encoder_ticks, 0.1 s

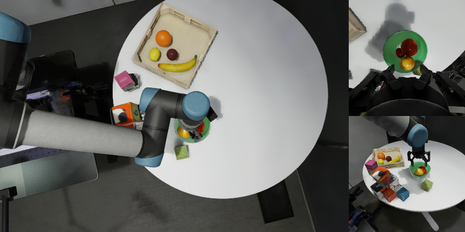R joints -205 -57 95 -128 -101 -45, 619 -188 125, -8 -18 -98, 35 -93 14, 77. Camera 562 -201 990, 2 8 -100, 97 -22 0
-280,1395,3128,596,897,1540,77

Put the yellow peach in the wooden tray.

-283,1417,3136,569,897,1537,77
